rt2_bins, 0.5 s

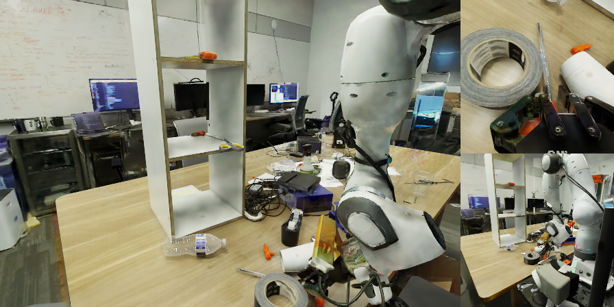R 387 -3 28, 65 18 -74, 47 -86 20, 20. Camera 86 453 536, 78 -56 -28, -59 -81 0

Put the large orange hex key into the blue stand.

0 128 128 128 128 128 128 194
